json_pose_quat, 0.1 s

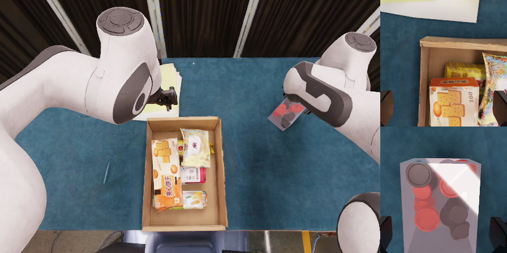R 625 -368 120, -1 0 -100, -64 -76 1, 85. L 502 115 271, -1 0 -100, 16 -99 -1, 85. Camera 248 -4 876, 33 1 -94, 7 -100 1
{"right": {"position": [0.625, -0.368, 0.120], "rotation": [0.002, 0.939, -0.343, -0.004], "gripper": 0.085}, "left": {"position": [0.502, 0.115, 0.271], "rotation": [0.002, -0.997, -0.080, 0.005], "gripper": 0.085}}

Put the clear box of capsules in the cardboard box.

{"right": {"position": [0.624, -0.367, 0.100], "rotation": [0.003, 0.939, -0.344, 0.000]}}
